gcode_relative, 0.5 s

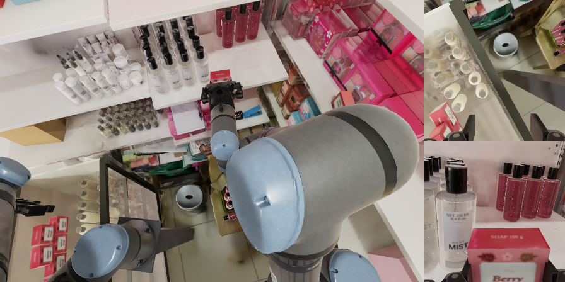R 569 42 378, 96 11 -25, 14 -98 11, 69. L 86 594 290, 8 -14 -99, -15 -98 12, 62. Camera 77 2 937, 41 8 -91, 10 -99 -5

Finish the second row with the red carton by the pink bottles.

T1 G91 G1 X-83.1 Y117.1 Z-1.6 A-4.3 B-0.5 C10.3 S28.7
T2 G91 G1 X103.4 Y-71.8 Z80.6 A-0.9 B-5.1 C-17.4 S62.4
